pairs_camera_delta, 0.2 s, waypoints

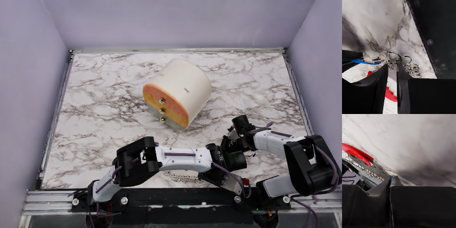R 171 197 979, -60 41 69, 74 61 29, 3. L 135 237 949, 15 46 87, -44 82 -36, 16. Camera 965, 0 -49 -87

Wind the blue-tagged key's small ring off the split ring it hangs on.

R: position x=+1 y=+3 z=-2 rotation rx=-0.1 ry=-0.2 rz=-0.4 grip=-3 | L: position x=+4 y=-3 z=-4 rotation rx=+1.0 ry=-0.2 rz=+0.7 grip=+1
